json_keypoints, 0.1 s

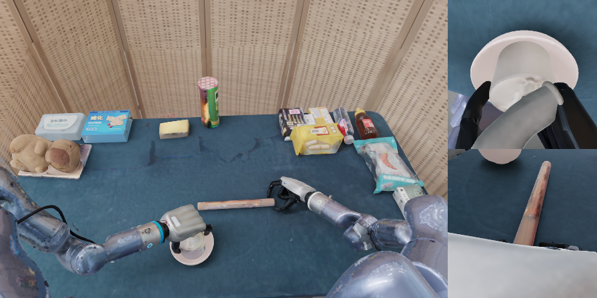R 426 -181 12, -24 80 -55, 95 32 5, 40, tips -25 96 114, -48 133 133, -43 84 83, -61 79 76, -73 80 61. L 278 67 55, -25 -17 -95, 58 -82 0, 77, tips 19 83 131, 32 150 142, 29 76 82, 46 81 73, 59 83 56. Camera -68 -23 851, 65 0 -76, -1 -100 0
{"right": {"points": [455.1, -276.6, 78.4, 397.7, -190.3, 10.8, 455.0, -171.2, 13.6], "thumb": [-25.5, 96.3, 114.0], "index": [-48.0, 133.0, 133.4], "middle": [-43.1, 84.2, 82.6], "ring": [-60.6, 79.1, 76.3], "little": [-72.6, 80.3, 60.9]}, "left": {"points": [308.2, 88.1, 168.9, 305.7, 27.3, 54.6, 249.5, 107.0, 55.0], "thumb": [19.3, 83.5, 130.8], "index": [32.1, 150.4, 141.7], "middle": [28.6, 75.8, 81.8], "ring": [46.1, 81.5, 73.0], "little": [59.2, 82.7, 56.1]}}

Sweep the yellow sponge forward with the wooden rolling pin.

{"right": {"points": [454.7, -275.4, 78.3, 394.1, -190.1, 10.8, 457.3, -168.8, 13.8], "thumb": [-25.2, 96.7, 113.5], "index": [-47.9, 132.2, 133.4]}, "left": {"points": [308.0, 87.8, 169.3, 307.7, 24.0, 54.9, 247.4, 109.5, 55.3], "thumb": [19.1, 84.3, 130.2], "index": [32.1, 150.4, 141.8]}}
